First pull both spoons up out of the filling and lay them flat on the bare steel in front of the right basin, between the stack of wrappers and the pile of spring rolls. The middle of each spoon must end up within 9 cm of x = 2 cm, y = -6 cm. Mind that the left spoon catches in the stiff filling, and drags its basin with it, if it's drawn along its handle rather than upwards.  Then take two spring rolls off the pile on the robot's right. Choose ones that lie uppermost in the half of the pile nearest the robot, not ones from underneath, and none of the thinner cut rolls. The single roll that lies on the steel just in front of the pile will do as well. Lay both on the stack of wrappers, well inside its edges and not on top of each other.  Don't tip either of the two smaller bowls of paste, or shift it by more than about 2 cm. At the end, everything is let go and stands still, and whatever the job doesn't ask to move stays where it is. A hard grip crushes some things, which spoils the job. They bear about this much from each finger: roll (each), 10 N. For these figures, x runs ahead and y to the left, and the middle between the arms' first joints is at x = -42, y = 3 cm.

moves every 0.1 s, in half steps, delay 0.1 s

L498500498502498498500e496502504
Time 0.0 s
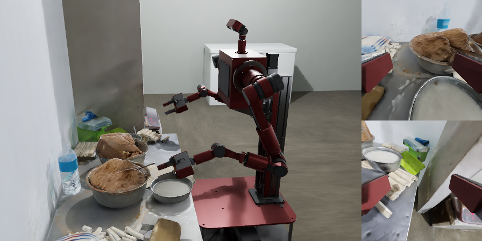C520 R470676799408537492480470593092e607672835 L472682583406532490489500599092e616683599

R500504504 L494510495509494495500e482506518
R502504504 L487512491515488491500e462510534
R502504502 L481512490521482488500e443512546
R500504502 L478512496526480485500e426510559
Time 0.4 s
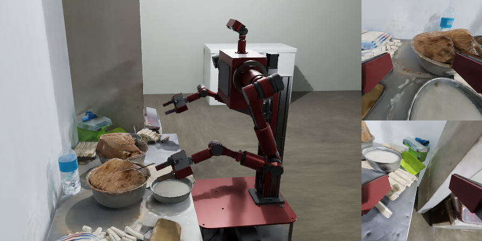C520 R470675799408537492480470593092e607672835 L470683582408537487484494598092e610684604

L477512506532480481500e413506567
L478508522538482480500e402500572
L480504540540486480500e400492576
L482500556542488480500e400482576
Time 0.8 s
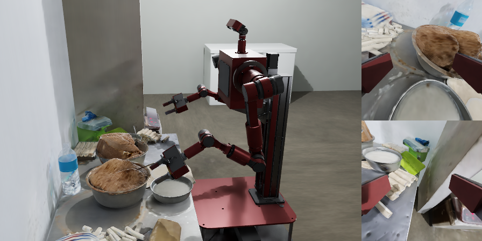C520 R470675799407537492480470593092e607672835 L465684584416552485469475592092e592685617

L485494571542492480500e404476575
L488486579538498482500e410470569
L492482580534502483500e423468562
L497480572529502487500e439468550
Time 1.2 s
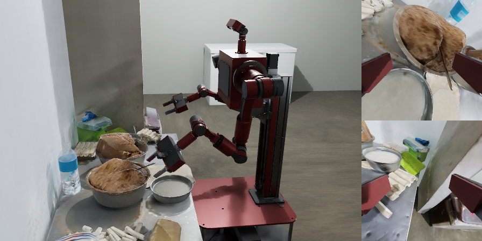C520 R470675799407537492480470593092e607672835 L463682598425566499460456580092e573680631

L498484558523502490500e456474538
L500492536513502493500e473484523
L500498516506502497500e491494509
L501504506
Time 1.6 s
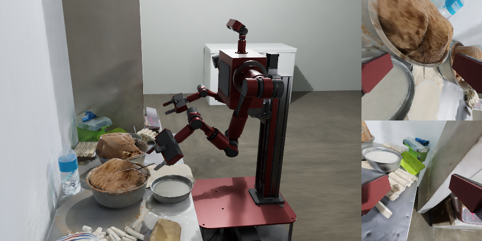C520 R470675799407537492480470593092e607672835 L462679607428569509459448575092e564676638

L502506502
L502504502
L502504504
L502504504
L502504502
hold
L492510503500500500460
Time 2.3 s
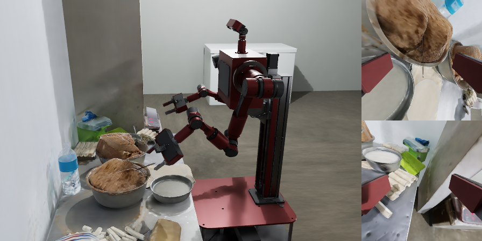C520 R470675799407537492480470593092e607672835 L462679607428569510459447574092e564676638

L483516504500500500460
L479520504500502500460
L479520504500502500472
L483516504500502500491
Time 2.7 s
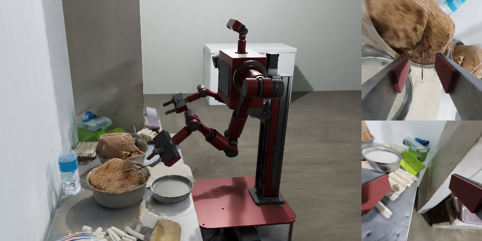C520 R470675799407537492480470593092e607672835 L459682608429569511460447575034e564676638

L483516504
L481518504
L481520504
L481520504500502500500
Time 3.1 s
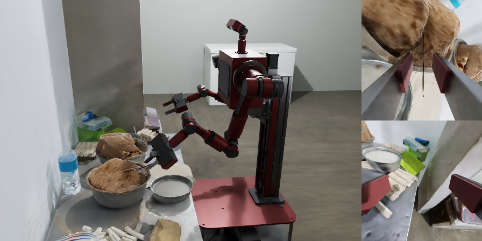C520 R470675799407537492480470593092e607672835 L456686609429570511460447575029e564676637

L483516504
L488510503
L490508501
L496506502500500500471
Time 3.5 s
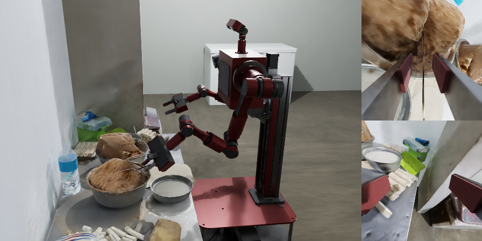C520 R470675799407537492480470593092e607672835 L453689610429570512461447575029e564677636

L500502502500500500471
L500500500500500500495
hold
hold
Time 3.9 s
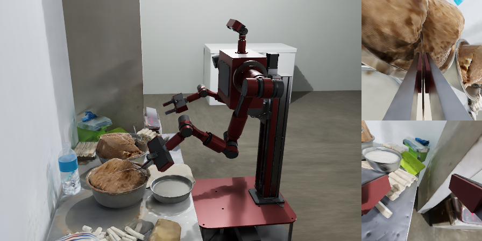C520 R470675799407537492480470593092e607672835 L452689610429569512461447575003e564677636

hold
L506490503
L514482503
L516478506
L516478506
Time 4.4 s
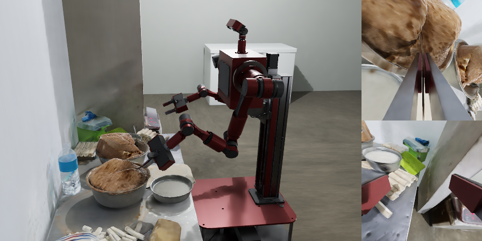C520 R470675799407537492480470593092e607672835 L453687610429569512461447575003e563676637

L514474505
L512472505
L512462505
L512452505
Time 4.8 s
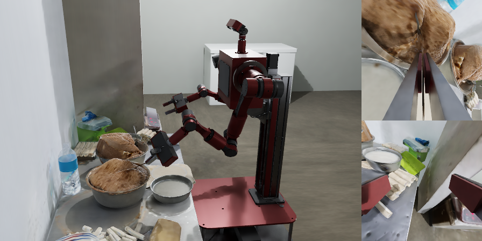C520 R470675799407537492480470593092e607672835 L457682611430570512460447574003e562675639

L519430508
L527412511
L515444508
L502484502
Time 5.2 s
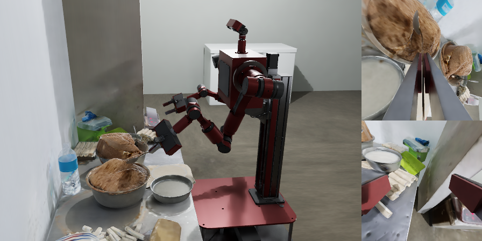C520 R470675799407537492480470593092e607672835 L461669613429570512460447575003e556672641

hold
hold
L489494509496506504498e499502494
L458476540489524513498e492506481
L425456585479546526498e484510462
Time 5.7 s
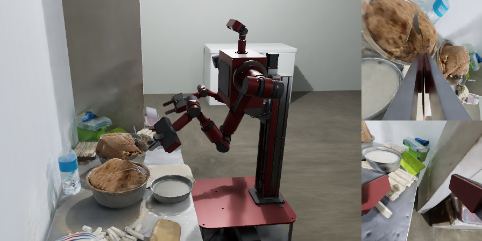C520 R470675799407537492480470593092e607672835 L460666614429569512462447576003e554671642

L410444631470564535498e479514446
L417448680466578541498e473514431
L443468719463588542498e470512419
L485502744466594541498e467508410
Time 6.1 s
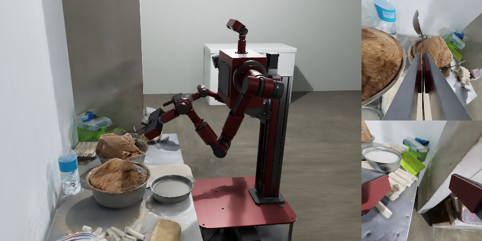C520 R470675799407537492480470593092e607672835 L442655648425554538522465591003e549674629

L533544743468596535498e467504406
L578592721473592527498e468498404
L608630680478584518498e470494404
L623658629481572508498e473488411
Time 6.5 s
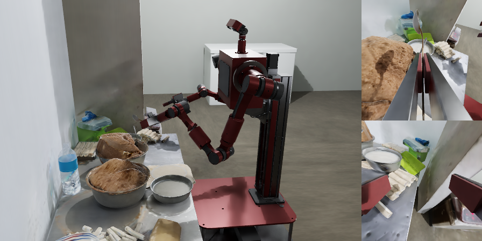C520 R470675799407537492480470593092e607672835 L448664693447549569577494563003e543674612

L623668579484558500498e476486419
L611662534488544497498e481486428
L592640503490530495498e488486438
L566608487490520495498e490488457
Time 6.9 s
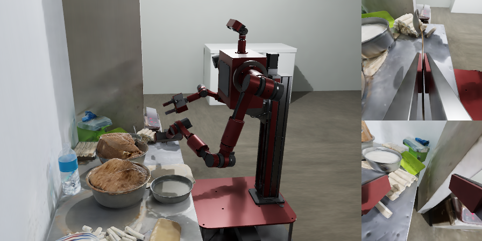C520 R470675799407537492480470593092e607672835 L474698713481556580597501523003e538672595

L537562488494510497498e495492475
L513522495e499498490
L502504498
hold
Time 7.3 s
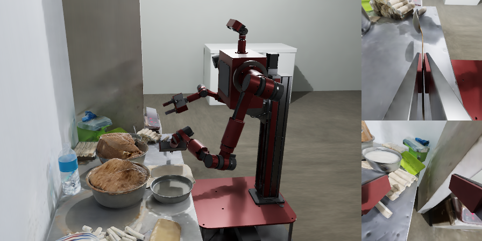C520 R470675799407537492480470593092e607672835 L484713711489561579599500513003e537670588

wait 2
L500512500
L498524500
L500528500e530522525
L500528500e541528532
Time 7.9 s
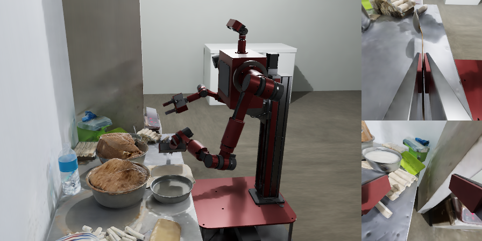C520 R470675799407537492480470593092e607672835 L482715711489560579599501514003e538671589

L506530503
L502520502
L500514500e527518527
L500506500500500500532e528516525
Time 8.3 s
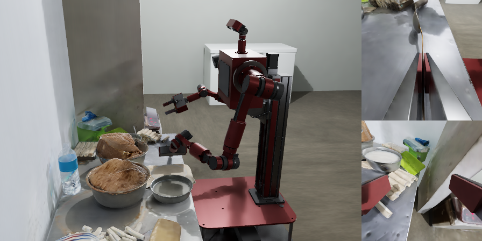C520 R470675799407537492480470593092e607672835 L482721711489560579599501514003e543674593

L504502502500500498532
L502502500500500500513
hold
hold
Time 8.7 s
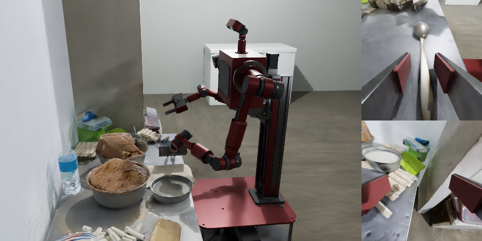C520 R470675799407537492480470593092e607672835 L483721711489560579599500514034e546676596

hold
L500474500
L500450500
L507432469e517508488
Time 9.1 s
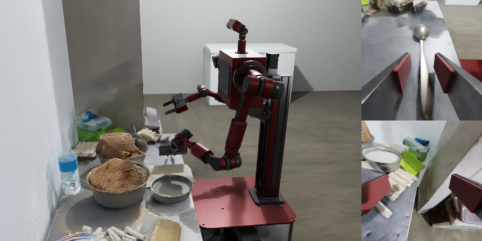C520 R470675799407537492480470593092e607672835 L483719711489560579599500514034e546676596

L517422437e530510465
L522422426
L520422424
L511458455
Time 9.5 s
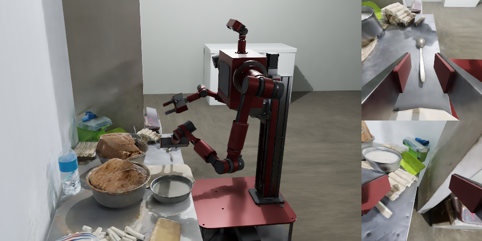C520 R470675799407537492480470593092e607672835 L486701699489560579599501514034e549677589

L503492488e504502496
hold
hold
hold
